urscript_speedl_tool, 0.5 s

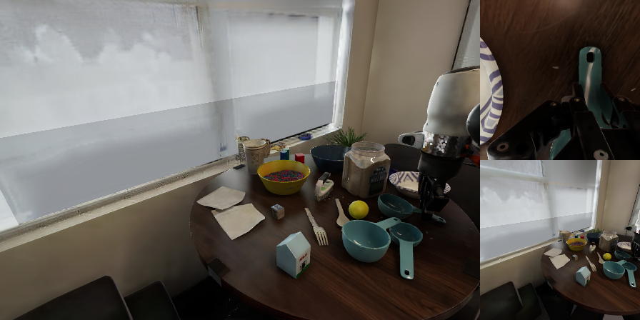R 445 391 501, -1 100 0, -39 0 -92, 22. Camera 413, -3 38 92, 100 8 0

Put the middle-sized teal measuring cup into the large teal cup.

speedl(in_tool([-0.008, 0.005, -0.102, 0.02, 0.17, -0.59]), a=5)
rq_move(255)
